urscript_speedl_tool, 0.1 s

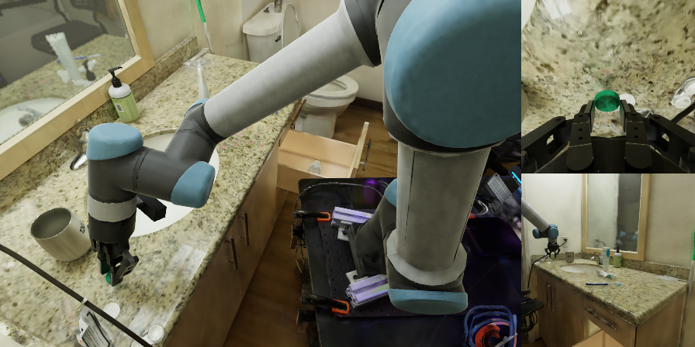R -296 551 241, -26 91 -33, 77 -1 -63, 29. Camera 618, 0 74 67, 100 0 0

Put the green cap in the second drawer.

speedl(in_tool([0.000, 0.001, -0.004, 0.00, 0.00, 0.00]), a=5)
rq_move(255)
